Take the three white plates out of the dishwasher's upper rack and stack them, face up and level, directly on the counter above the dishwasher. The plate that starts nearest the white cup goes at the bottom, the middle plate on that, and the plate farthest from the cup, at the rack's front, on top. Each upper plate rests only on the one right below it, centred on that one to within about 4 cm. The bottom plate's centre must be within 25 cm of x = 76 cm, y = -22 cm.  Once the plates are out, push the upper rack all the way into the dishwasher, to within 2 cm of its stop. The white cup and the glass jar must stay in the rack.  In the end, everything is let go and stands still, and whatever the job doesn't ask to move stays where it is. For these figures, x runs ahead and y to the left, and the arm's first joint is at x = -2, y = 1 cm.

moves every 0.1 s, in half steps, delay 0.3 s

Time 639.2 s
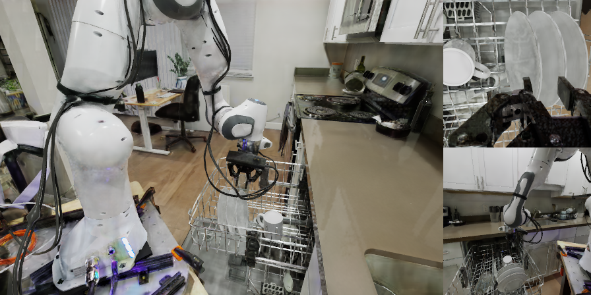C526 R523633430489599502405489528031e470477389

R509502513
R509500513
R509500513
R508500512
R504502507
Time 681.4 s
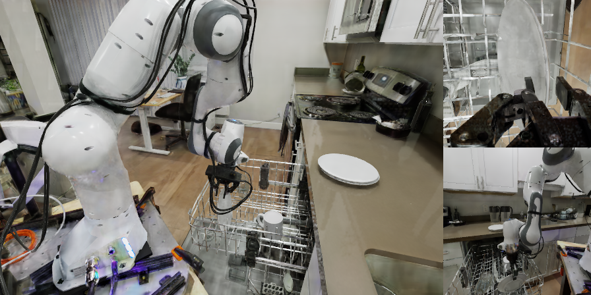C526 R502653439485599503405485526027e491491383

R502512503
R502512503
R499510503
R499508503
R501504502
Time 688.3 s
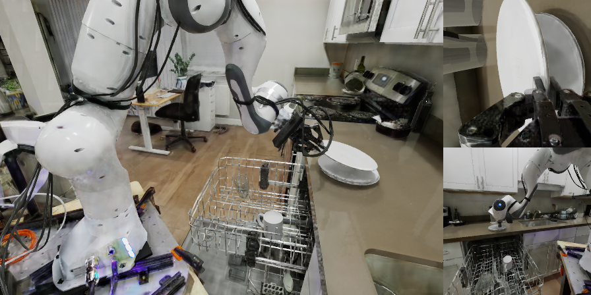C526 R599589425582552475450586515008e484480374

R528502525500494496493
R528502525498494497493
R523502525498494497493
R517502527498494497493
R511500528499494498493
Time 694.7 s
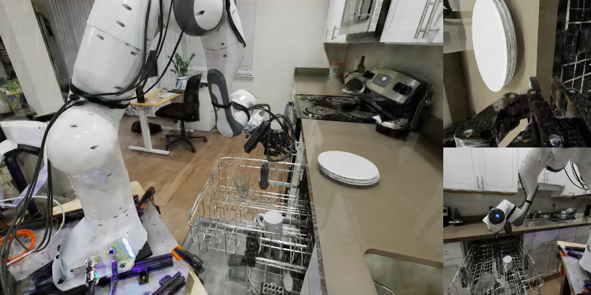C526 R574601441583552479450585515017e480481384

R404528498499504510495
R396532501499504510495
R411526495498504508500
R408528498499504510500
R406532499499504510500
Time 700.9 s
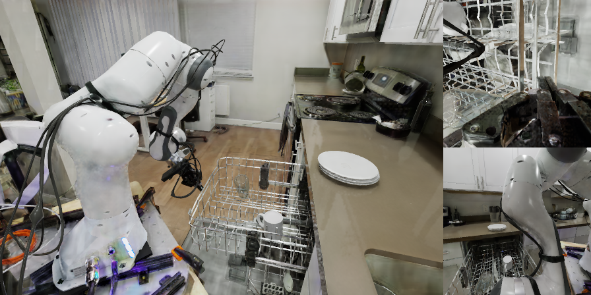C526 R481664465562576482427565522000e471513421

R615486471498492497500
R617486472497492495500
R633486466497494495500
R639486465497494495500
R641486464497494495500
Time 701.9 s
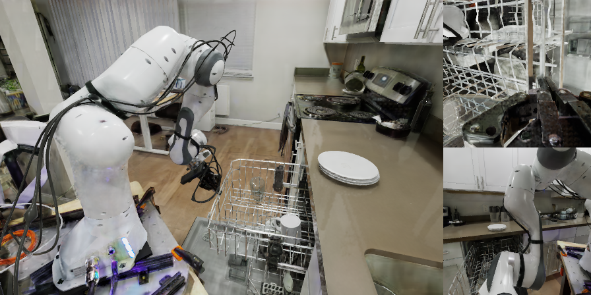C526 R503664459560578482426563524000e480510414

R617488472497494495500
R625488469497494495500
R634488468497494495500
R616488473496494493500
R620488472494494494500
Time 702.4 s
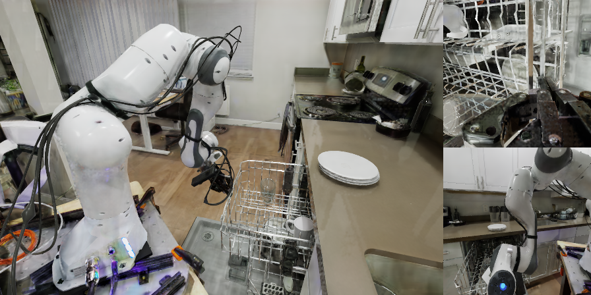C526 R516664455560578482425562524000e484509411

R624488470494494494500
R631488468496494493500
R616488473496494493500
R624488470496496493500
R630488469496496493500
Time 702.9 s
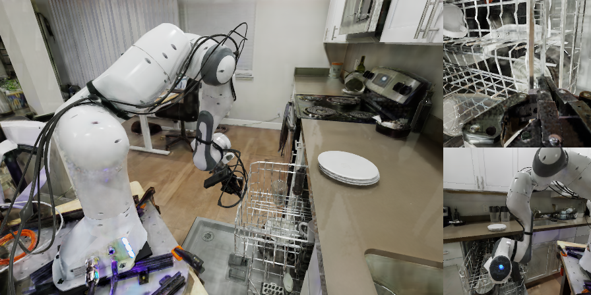C526 R529664451559579483425562524000e488509407

R639488468496496493500
R620488472495494492500
R626488471495494492500
R631488470495494492500
R639490468495494492500
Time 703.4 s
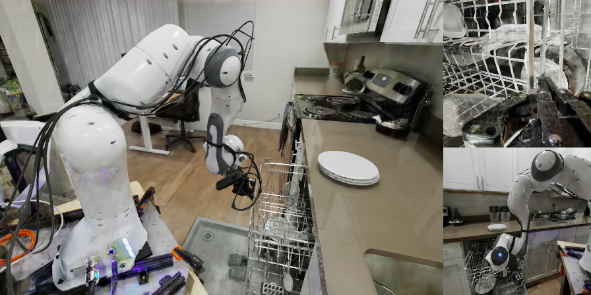C526 R543664447558579483424561524000e492511403

R620490472495496492500
R626490471495496492500
R631490470496496493500
R639490468496494493500
R620490472497496492500
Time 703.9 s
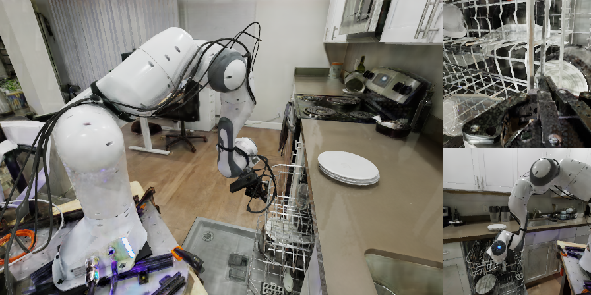C526 R557664443559579482425561524000e496513400

R626490471497496492500
R629490471496496493500
R626490471496496493500
R629490471496496493500
R623490473496496493500
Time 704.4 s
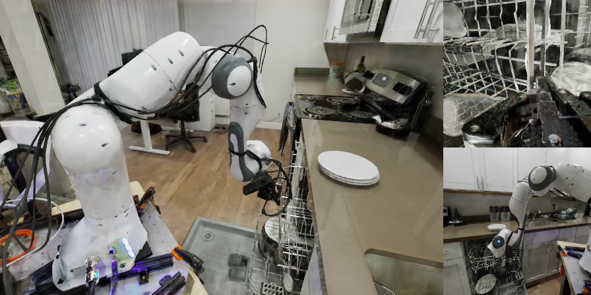C526 R571664440559579483425561524000e499516396

R606492477496496493500
R597492480496498493500
R586492482497498495500
R578492485497498495500
R570492486
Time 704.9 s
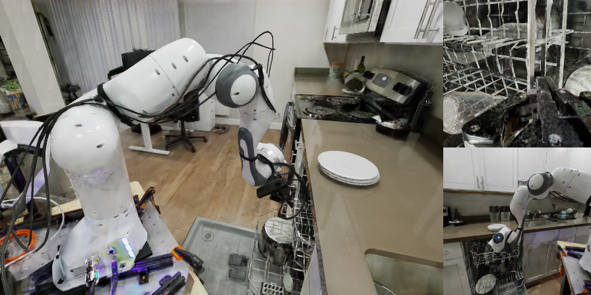C526 R584664436560578483425562522000e503521393

R566492488
R563492488
R568492487
R573492484497498495500
R579492482497498495500
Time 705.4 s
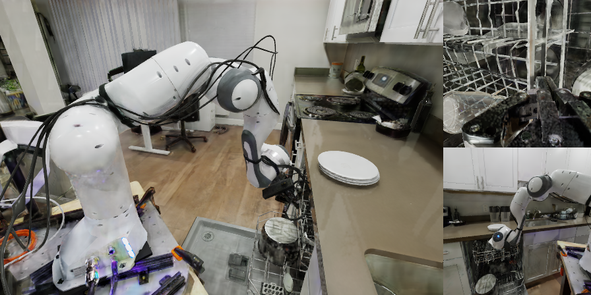C526 R589664435560578483425562522000e504523392

R579492482497498492500
R580492480497498492500
R579492478496500491500
R577492476496500491500
R577492476495500492500
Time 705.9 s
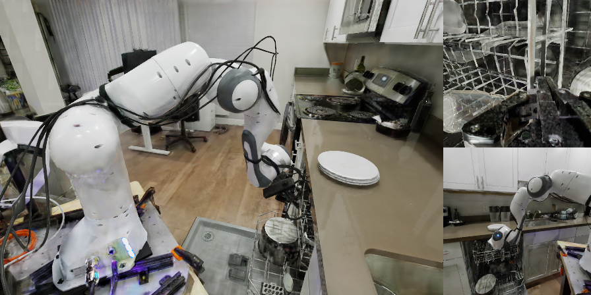C526 R589664435559579484424561522000e504523391

R577492476495500492500
R577492476495500492500
R577492476496500491500
R577492476496500491500
R577492476496500491500
R578492473495500489500
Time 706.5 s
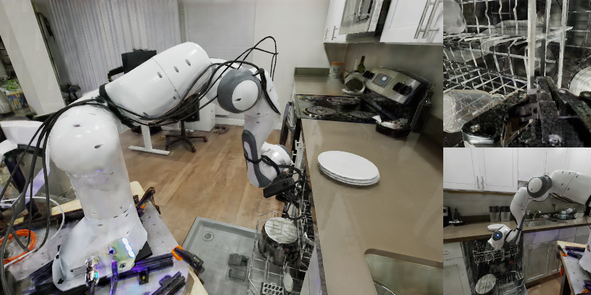C526 R589664436558580484424560522000e504523392

R576492474495500489500
R576492474495500489500
R576492474495500489500
R500500500500500500500
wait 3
R482500505
R462500511
R434494516500500500514
R411486517499500498509
R422478508496500498507
R415448505496500498528
R410424504496502498529
R398404504496502498540
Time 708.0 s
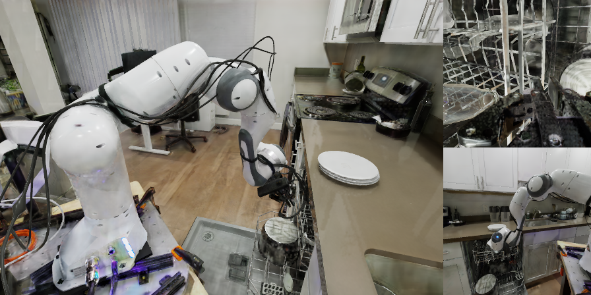C526 R582665440557581486423559523010e503522393

R390392502495502496540
R397402495493502497540
R408414486493504497540
R434440476494504499539
R459460469494504499531
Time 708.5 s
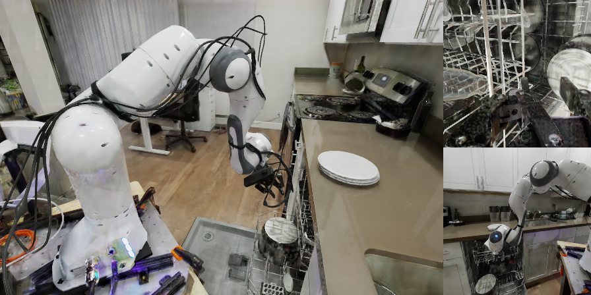C526 R568655447558581487423559523041e497511396

R474476467494504499522
R482484469494504499514
R485488474494504499505
R486488475496504500500
R488488482
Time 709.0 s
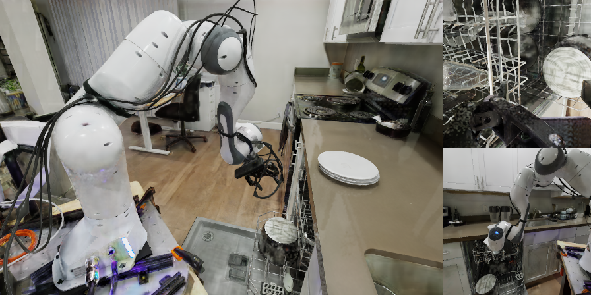C526 R560648448558580487423560522081e492502396

R492488488
R496492493
R499496498
hold
R501504502
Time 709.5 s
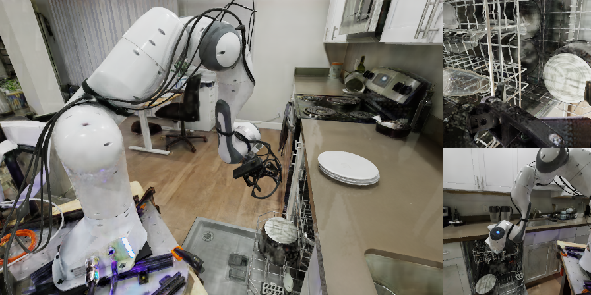C526 R558646445558580484423560522084e491500396

R501504502
R501504502
R502504503
R502504503
R502504503
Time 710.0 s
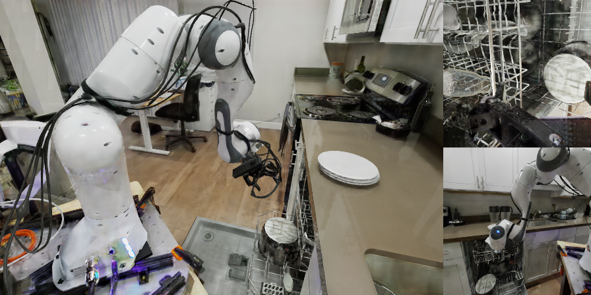C526 R558646444558580484423560523084e491499395

R501504502
R501504502
R501504502
R501504502
R501504502
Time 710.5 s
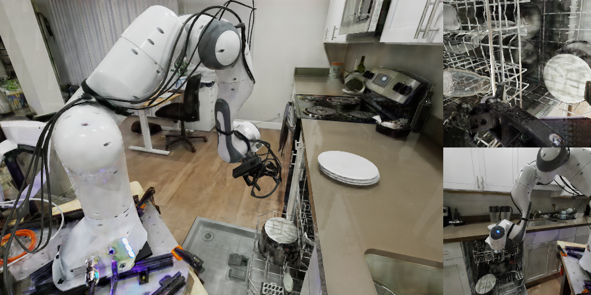C526 R558646444558580484423560523084e491499395

R501504502
R501504502
R502504503
R502504503
R502502503
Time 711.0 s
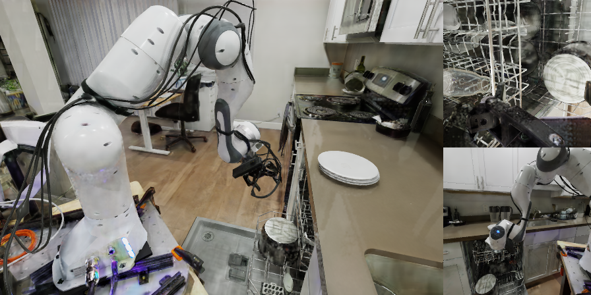C526 R558646444558580484423560522084e491499395

R504502502
R505500504
done
